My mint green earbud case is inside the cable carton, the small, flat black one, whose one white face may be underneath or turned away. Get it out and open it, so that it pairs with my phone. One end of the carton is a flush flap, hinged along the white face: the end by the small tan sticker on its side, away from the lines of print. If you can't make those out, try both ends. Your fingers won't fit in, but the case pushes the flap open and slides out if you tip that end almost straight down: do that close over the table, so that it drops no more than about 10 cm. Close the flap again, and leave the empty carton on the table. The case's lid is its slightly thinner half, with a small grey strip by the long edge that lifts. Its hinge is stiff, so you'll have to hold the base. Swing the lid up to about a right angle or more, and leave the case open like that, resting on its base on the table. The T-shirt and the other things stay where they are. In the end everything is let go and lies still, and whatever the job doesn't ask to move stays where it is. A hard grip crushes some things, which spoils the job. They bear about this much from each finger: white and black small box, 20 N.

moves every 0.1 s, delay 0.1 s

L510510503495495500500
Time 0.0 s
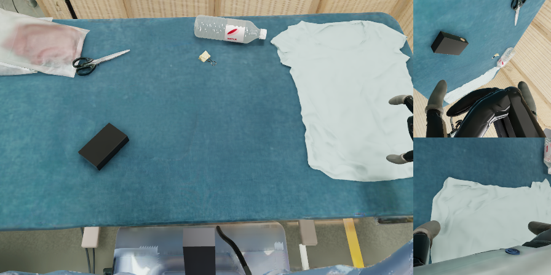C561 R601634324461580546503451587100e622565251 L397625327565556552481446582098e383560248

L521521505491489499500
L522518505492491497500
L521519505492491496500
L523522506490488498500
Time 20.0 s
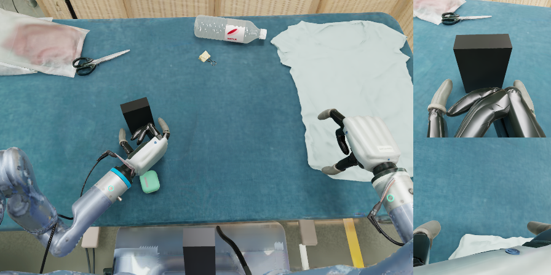C561 R567645322449581528497465594099e619576257 L464667346471552581595503532086e428603289

R475507499497498503495 L496495493499507506500
R469509499496498504495 L493495491499512509500e483480509
R474507499497498503500 L493495495500509507500e484484506
R475507499497498503500 L492496494499509508505
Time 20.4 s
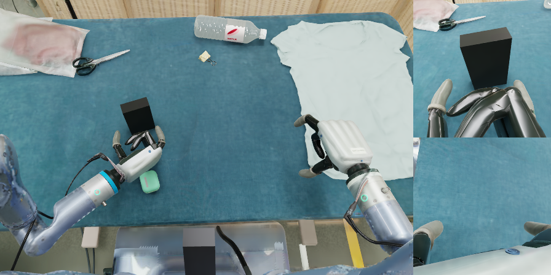C561 R556648321445580523495470595093e617582259 L462665342476551583597512521086e424598292

R470509499496497503500 L492497490498512510505
R474507499497497503500 L493496494499509508500
R475507499497497503500 L494496494500510507500
R470509499496497503500 L493497490499513509500
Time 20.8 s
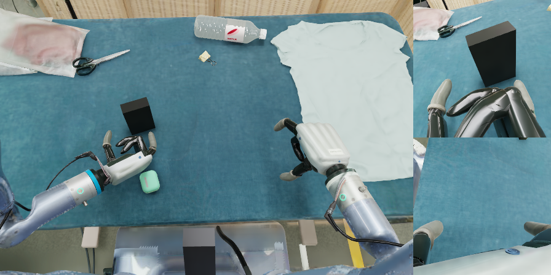C561 R546651320441579517493474596093e614587262 L458665339480550584597524508087e421591295

R474507499497498503500 L494497493499509507500
R474507499497498503500 L494496493499509507505
R470509499496497503500 L494497490498513509505
R475507499497497503500 L494497493499510508500
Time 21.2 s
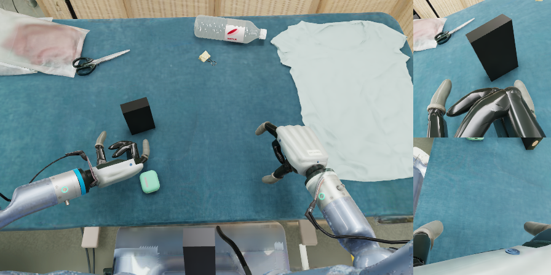C561 R534655320438577510490479597093e609593265 L454664335488550586592537491088e421585299

R475508499497498503495 L495496493499510508500
R470510499496498503495 L494497489498512509500
R474507499497498503500 L494497492499509507500
R475507499497498503500 L495497491499510507500
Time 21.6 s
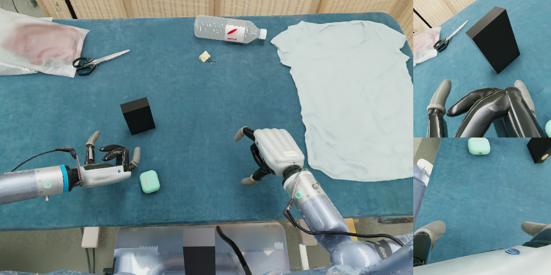C561 R525658319435576506488482598088e604598268 L451663333493551586586546480088e422579301

R470509499496497503500 L493498489498513509500
R474507498497497503500 L495498492499510507500
R475507499497497502500 L495497491499510508505
R470510499496497503500 L494497488499513510505
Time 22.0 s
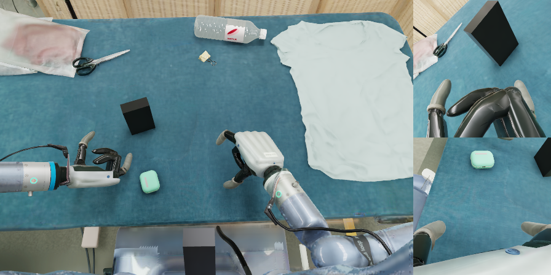C561 R514662319432574500485487598088e598603270 L448662330499552585576556467089e424574304

R474506498497498503500 L495498491499510507500
R475507498497498503496 L499500491498510507500
R470509499497497503500 L501501488498512509500
R475507498497497502500 L501500491499510507500
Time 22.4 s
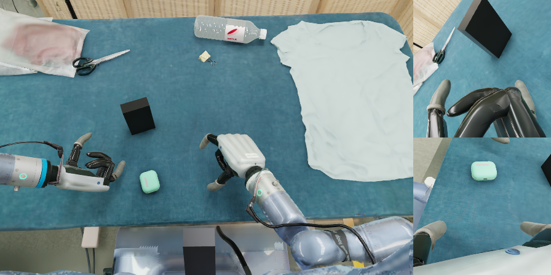C561 R505665318430571495482490598085e593607273 L446662327504554584565563457090e427569306

R474507498497498503500 L506501490498510507500
R470509500496498503500 L509503487498513509500
R474506497496497503500 L509503489499510507500
R476506498497497503500 L512505489498509507500
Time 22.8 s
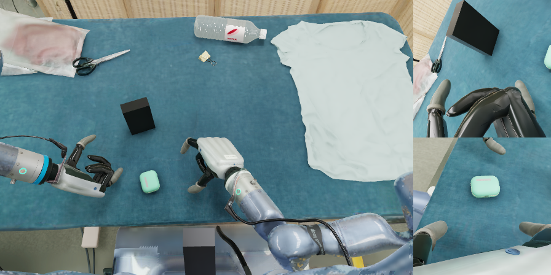C561 R494668317428568489479494598084e585610275 L447662324509556582550569448090e434565308

R476508499497498502500e480503512 L515506487497510507500
R474507498497497502500e479502513 L517505488498511507500
R485503499 L511505490498507504500
R489503500499499501500 L510504491498506503500
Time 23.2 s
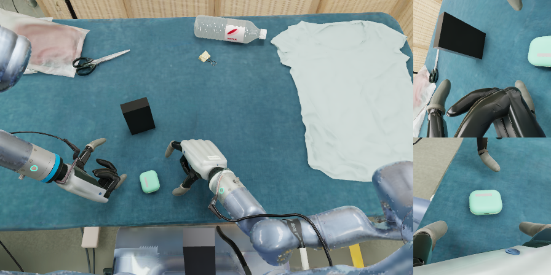C561 R485671317426566484476497597084e578611278 L451663322512559580536572441090e444562310

R487503499498499502500 L509505491498506503500
R486503499 L510504490498506503500
R489503499e489498510 L508504490498505503500
R491502499499499501500e490496511 L507504491498505502500
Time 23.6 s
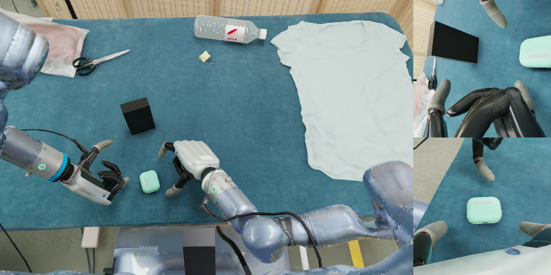C561 R481672316425564482475498597084e575612279 L453664321514560579530573439090e448561310

R492503499 L507504492499504502500e503496500
R493503499499499501500 L507503492499504502500e503495500
R492502498 L508502492498504501500
R493501499e492496508 L506502493498504501500
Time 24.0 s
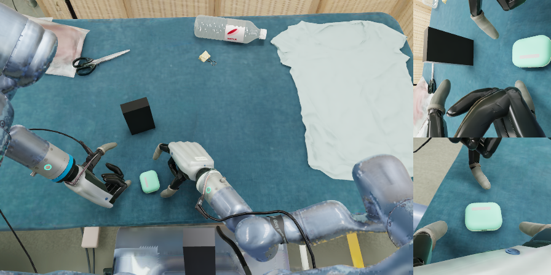C561 R478673316425563481474499597084e572611282 L455665320514561578524574437090e451559310

R495500499e494496508 L504502493499503500500
L503502494
L503502494
L503502494
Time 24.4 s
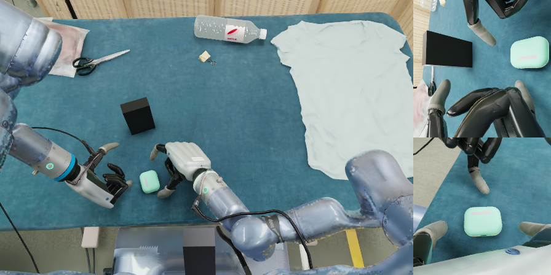C561 R476673316425563480474499597084e570611283 L456665320515561578522574437090e452559310

L503502494
L502501496
L501500498
hold
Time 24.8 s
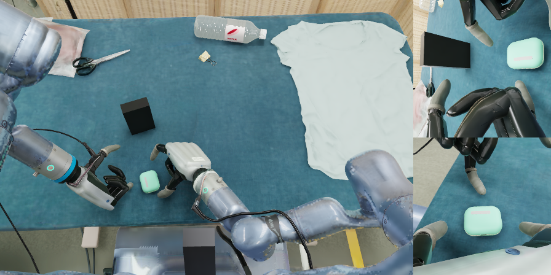C561 R476673316425563480474499597084e570611283 L456666318516562577522573436090e452559310

hold
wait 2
R498503500
R497505499
R495505498
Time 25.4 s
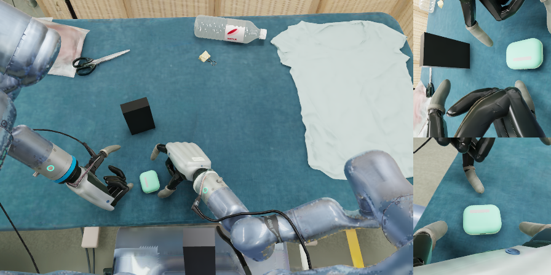C561 R476674316425563481475499597084e570611283 L456666318516562577522573436090e452559310

R495503498e493497506
R496503498e492497507
R497505498
R497506499
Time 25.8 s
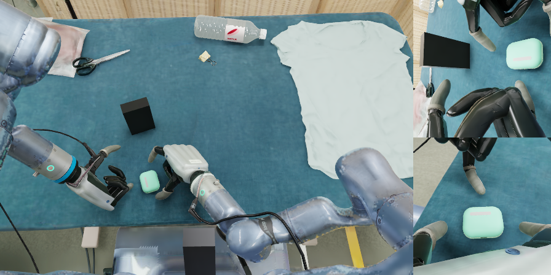C561 R475676316425563480474499597084e567611284 L456666318516562577522573436090e452559310

R496505498
R496505498
R497505498e493498504
R498505499e493497506
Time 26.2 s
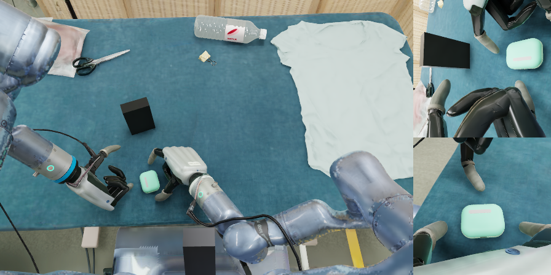C561 R474678315425563481475500597084e565611284 L456666318516562577522573436090e452559310

R499505500
R500505500
R499505499
R500505499
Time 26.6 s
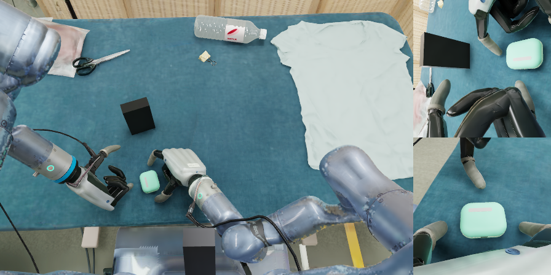C561 R474680315424562481475499597084e561610286 L456666318516562577522573436090e452559310

R500506499e486493509
R500500500500500500500
R500500500
hold
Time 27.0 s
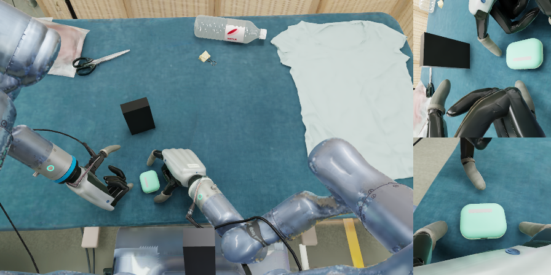C561 R473680315424562481474499597084e558608288 L456666318516562577522573436090e452559310

hold
hold
hold
R500500500500500501460
R500500500500500501460
